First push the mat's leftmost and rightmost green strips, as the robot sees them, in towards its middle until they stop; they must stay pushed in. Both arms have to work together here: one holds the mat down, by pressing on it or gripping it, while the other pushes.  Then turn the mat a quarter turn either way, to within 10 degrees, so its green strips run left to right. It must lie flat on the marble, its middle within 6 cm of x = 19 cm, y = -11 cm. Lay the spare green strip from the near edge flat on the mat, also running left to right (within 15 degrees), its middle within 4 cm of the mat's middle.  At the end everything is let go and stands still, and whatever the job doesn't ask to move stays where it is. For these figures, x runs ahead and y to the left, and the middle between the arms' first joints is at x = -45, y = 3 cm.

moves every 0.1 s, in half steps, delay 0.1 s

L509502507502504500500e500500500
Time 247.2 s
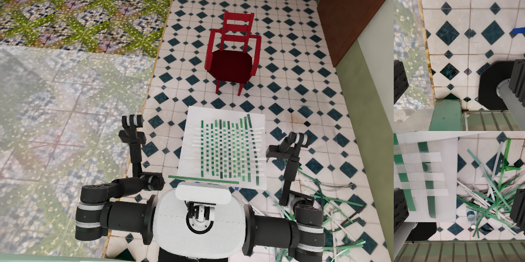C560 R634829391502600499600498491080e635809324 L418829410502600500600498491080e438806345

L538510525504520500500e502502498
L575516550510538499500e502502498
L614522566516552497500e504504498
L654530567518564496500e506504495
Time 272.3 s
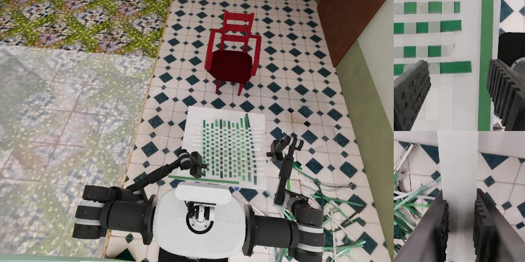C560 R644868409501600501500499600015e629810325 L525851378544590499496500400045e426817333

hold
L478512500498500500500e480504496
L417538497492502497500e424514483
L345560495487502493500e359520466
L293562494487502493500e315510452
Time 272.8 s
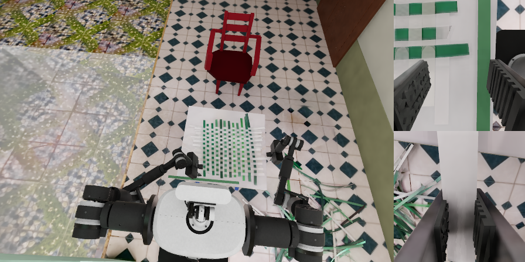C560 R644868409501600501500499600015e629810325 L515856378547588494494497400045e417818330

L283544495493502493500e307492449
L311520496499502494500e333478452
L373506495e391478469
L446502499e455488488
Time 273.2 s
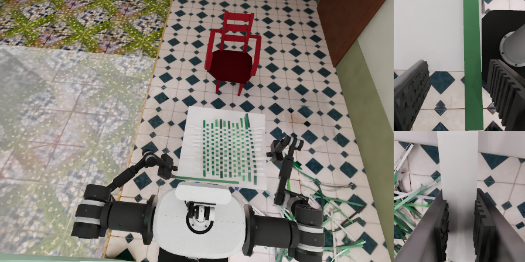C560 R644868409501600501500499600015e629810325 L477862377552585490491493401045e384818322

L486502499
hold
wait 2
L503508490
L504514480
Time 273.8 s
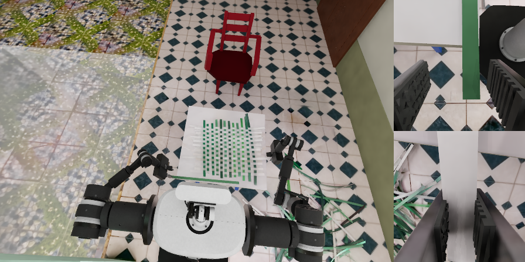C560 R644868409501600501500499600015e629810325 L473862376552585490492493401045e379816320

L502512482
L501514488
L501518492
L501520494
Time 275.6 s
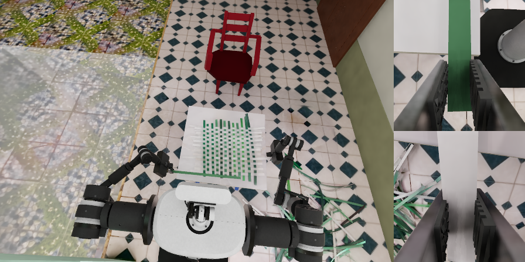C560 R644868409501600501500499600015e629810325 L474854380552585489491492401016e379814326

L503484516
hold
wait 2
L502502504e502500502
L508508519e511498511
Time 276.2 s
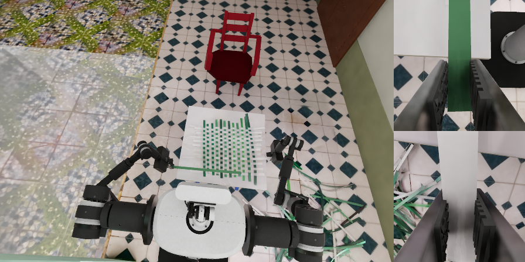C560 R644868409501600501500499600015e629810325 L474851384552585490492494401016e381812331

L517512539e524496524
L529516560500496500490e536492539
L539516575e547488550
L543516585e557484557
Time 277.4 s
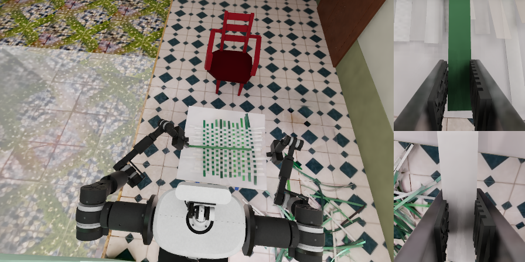C560 R644868409501600501500499600015e629810325 L499858428553585491495492400016e413797362

L542484547e554450539
L535484535502500502490e545458530
L524488524e534468521
L515492515e521478514
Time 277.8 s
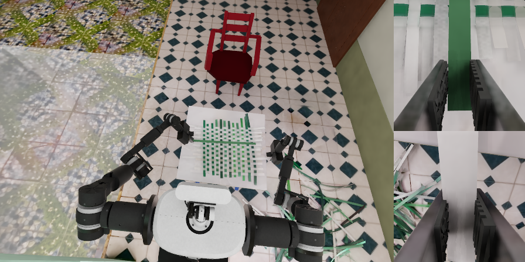C560 R644868409501600501500499600015e629810325 L506856437552585491495493400016e423788369

L506496505e511488507
L502498502
hold
hold
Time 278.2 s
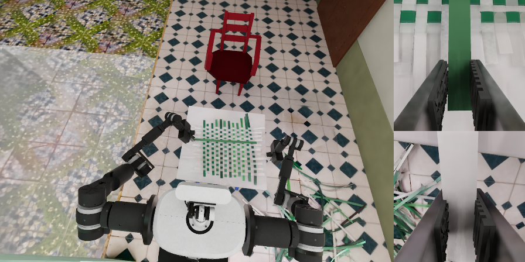C560 R644868409501600501500499600015e629810325 L508856438552585492495493400016e425786371

hold
R500488500
R500476500
R500482500
R500494502
hold
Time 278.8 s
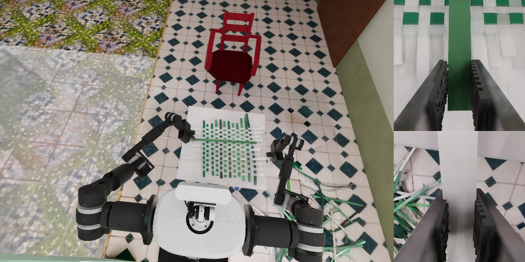C560 R643866408500600500500500600015e629810325 L508856438552585492495493400016e425786371

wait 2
R498498500e500500500
R494498501500502498490e498500500
R488500503500506500490e496500500
R480500504500508500490e496500500
R472500502500510500490e496500498
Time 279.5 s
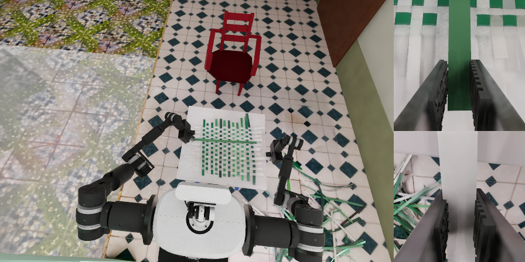C560 R642866408501600500503500600015e629810325 L508856438552585492495493400016e425786371

R466498503500512500490e494502499
R460498505502512500490e494500499
R454498504502514500490e492502499
R450498502500516500490e492500501
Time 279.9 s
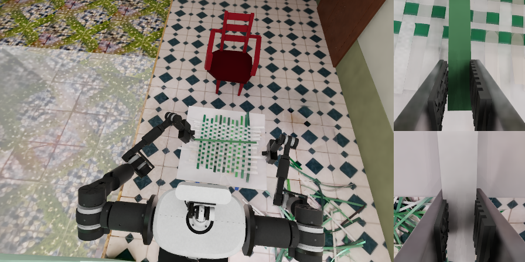C560 R635866409501600500513500599015e628810325 L508856438552585492495493400016e425786371

R444500503500518500490e490500501
R440498501500520500490e490500501
R436498500500520500490e490500499
R432498498502520500490e488502499
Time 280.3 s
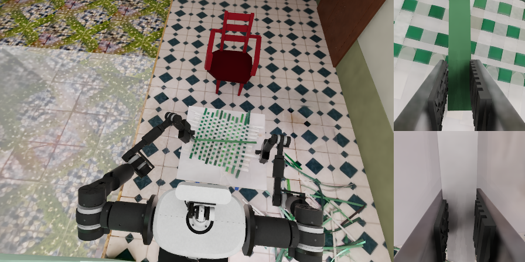C560 R623866409501600500528499596015e626810325 L508856438552585492495493400016e425786371

R429498494502522500490e488502497
R427498490500524500490e488500499
R425498488500524500490e488500499
R421496487502524500490e488500499
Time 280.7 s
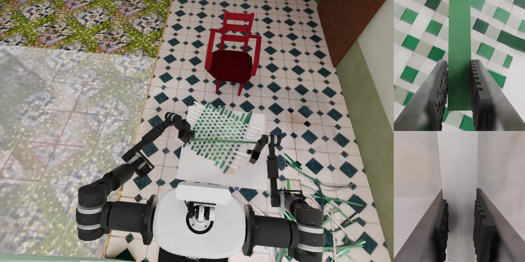C560 R606866408501600501548499588015e623811324 L508856438552585492495493400016e425786371

R420498483502526502490e490500499
R420498479500526502490e490500499
R422498477500526500490e488500501
R421498473500526500490e488500499
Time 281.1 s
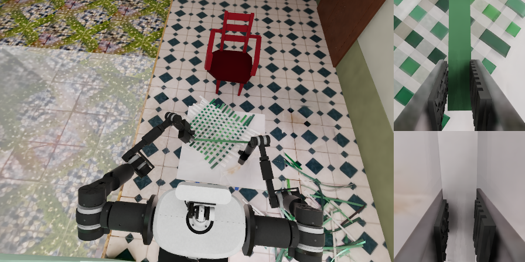C560 R592866404501600502563498577015e621811324 L508856438552585492495493400016e425786371

R421498469500526502490e490500499
R425498466500528502490e490500499
R426500462500528500490e490500499
R428500460500526500490e490500499
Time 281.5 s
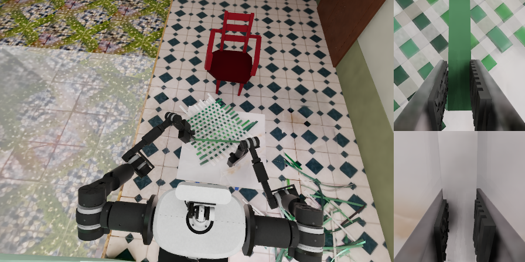C560 R574866396500600502581499559015e619811324 L508856438552585492495493400016e425786371

R430498458500524500490e490500499
R434498456500524500490e490500499
R438500455500524500490e492500499
R444500455500524500490e494500499
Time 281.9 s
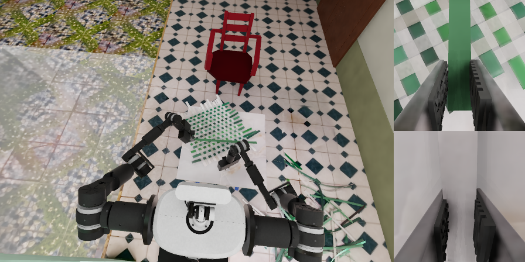C560 R560866387500600501591499542015e617811324 L508856438552585492495493400016e425786371

R448500454500524500490e494500499
R450500452500524502490e494500499
R454500454500522500490e494500501
R460502455498520500490e494498501
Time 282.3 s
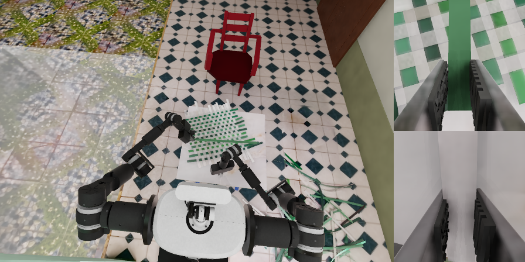C560 R550866378500600501597500524015e616811323 L508856438552585492495493400016e425786371

R462500457498518500490e494498501
R468500459500518500490e494500501
R470500460500516500490e496500500
R475502464500514498490e496498500
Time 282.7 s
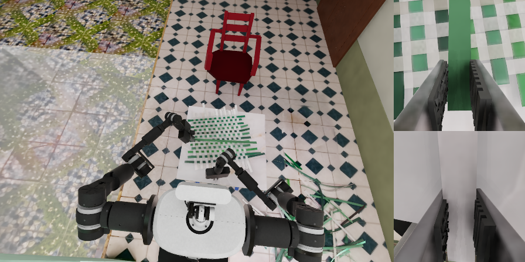C560 R544866370500600501599500511015e615810323 L508856438552585492495493400016e425786371

R477502468500512498490e496498500
R481500472500510500490e498500500
R486500477500510500490e500500500
R490500483500508500490e500500500
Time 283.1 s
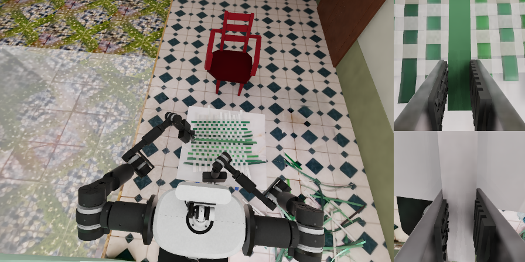C560 R540867364500600500600500502015e614810323 L508856438552585492495493400016e425786371

R493500487e500500500
R495500492500504500490e500500500
R498500496e498500500
hold
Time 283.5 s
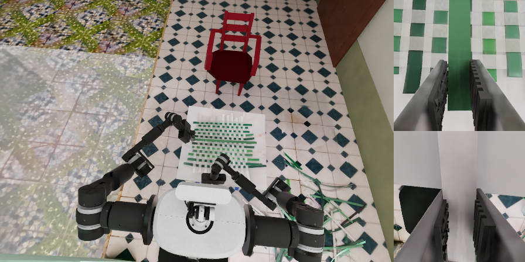C560 R539867361500600500600500498015e614810323 L508856438552585492495493400016e425786371

hold
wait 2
R500498500500500500530 L500510502
R500498500500500500530 L501518506
R500500500500500500521 L501522506
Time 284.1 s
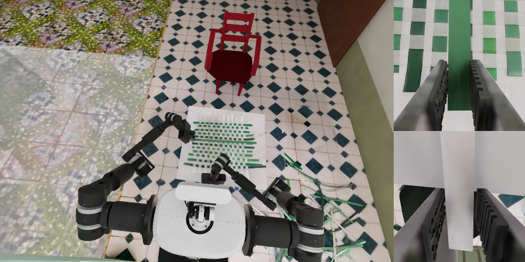C560 R539867361500600500600500498033e614810323 L508857438552585492495493400016e426786371

L500524504
L498524504
L501522506e509480513
L500516504e505482512
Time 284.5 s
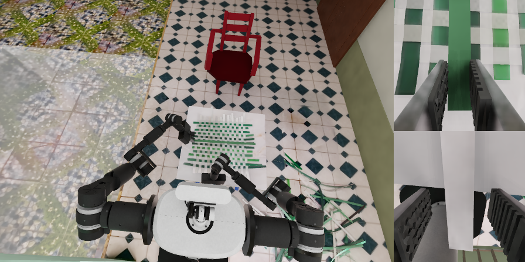C560 R539867361500600500600500498044e614810323 L508862439552585492495493400016e428784372

L496510502
L498504500500500500521
L500500500500500500521
L500500500500500500513
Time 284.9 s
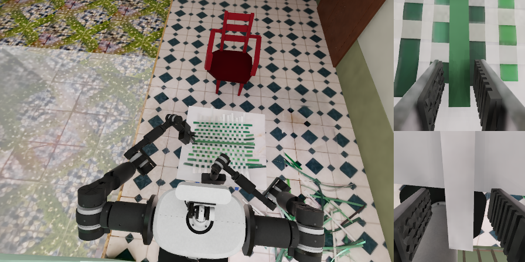C560 R538867361500600500600500498044e614810323 L508864440552585492495493400029e428782373

hold
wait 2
R500480500 L496482500
R500460500 L492464501
R512434501 L473438486
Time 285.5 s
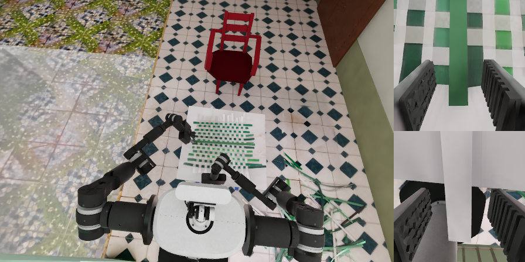C560 R539864361501600500600499498044e614810324 L508861440553585492495493400036e426783372

R526416502 L458418474
R540410503 L445416463
R550408502 L442416457
R532446503 L464454473e443506495
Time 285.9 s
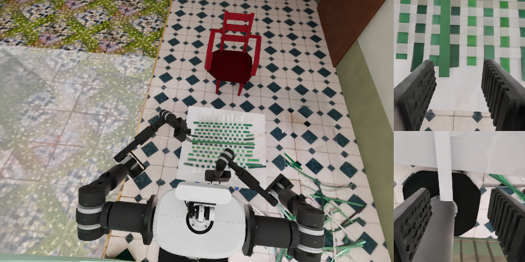C560 R544847360500600499600500498044e617807328 L500843434553585492496493400036e413788370

R509486507 L485490493e478496502
L494502501
hold
hold
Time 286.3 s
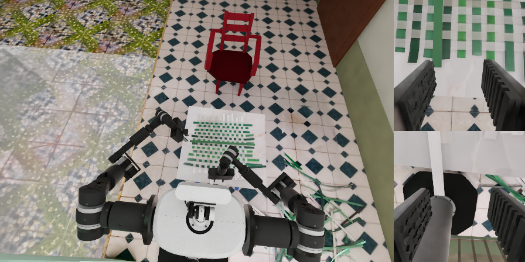C560 R547842361500600500600500498044e619805330 L497840431552585492495493400036e407789369

hold
hold
hold
hold
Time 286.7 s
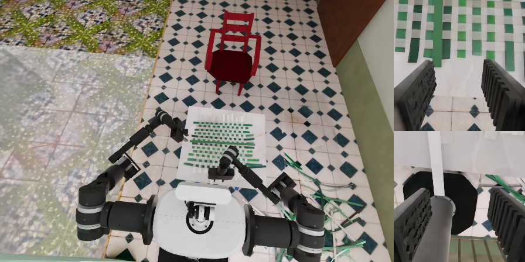C560 R547842361500600500600500498044e619805330 L497840431552585492495493400036e407789369

hold
hold
hold
hold
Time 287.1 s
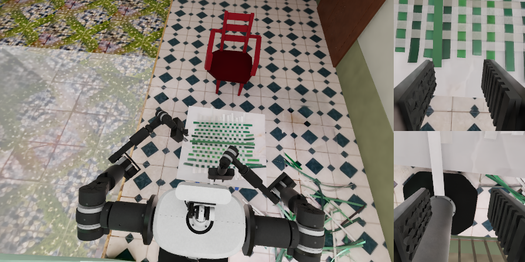C560 R547842361500600500600500498044e619805330 L497840431552585492495493400036e407789369

hold
hold
hold
hold
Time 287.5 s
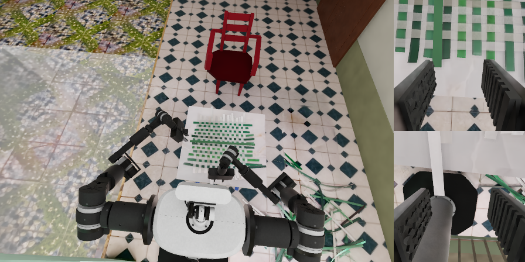C560 R547842361500600500600500498044e619805330 L497840431552585492495493400036e407789369

done
